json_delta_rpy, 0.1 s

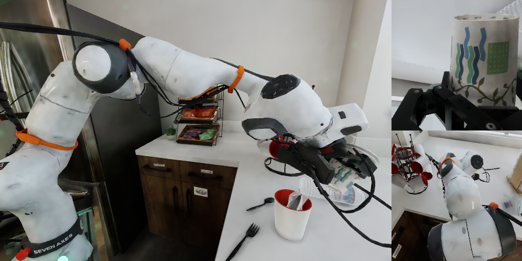R 699 -482 185, 68 -28 -68, 39 92 1, 79. Camera 130 -565 426, 56 79 -27, 81 -59 -5

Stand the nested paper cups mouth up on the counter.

{"arm": {"position": {"x": 2.3, "y": 11.2, "z": -2.2}, "rotation": {"roll": -0.3, "pitch": -0.5, "yaw": -2.5}, "grip": 0.91}}
